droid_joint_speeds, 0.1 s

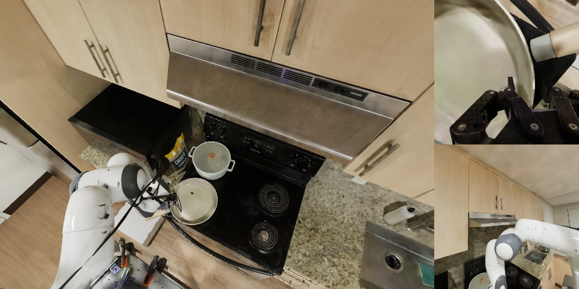R joints 36 73 -9 -101 -47 169 52, 451 223 34, 13 -25 -96, -47 83 -28, 41. Camera 189 -227 1279, 50 27 -82, 47 -88 0

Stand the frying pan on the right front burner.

[0.02, 0.00, -0.03, -0.02, 0.00, 0.05, 0.02, 0.99]
